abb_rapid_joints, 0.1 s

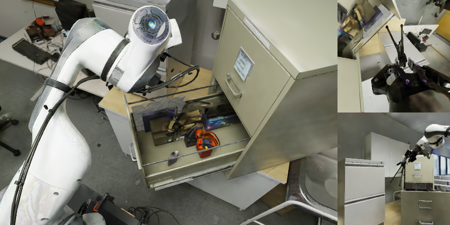R joints 47 -13 -48 -79 21 103 -7, 581 27 652, 54 48 -69, -23 88 42, 35. Camera 110 -346 1106, 51 30 -81, 50 -87 -1
MoveAbsJ [47.2,-12.8,-47.6,-78.8,20.9,103.4,-7.1], vmax, fine, tool0;
g_MoveTo 34.7;

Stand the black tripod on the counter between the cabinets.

MoveAbsJ [46.2,1.8,-56.8,-66.9,33.8,95.6,-9.6], vmax, fine, tool0;
g_MoveTo 0.4;
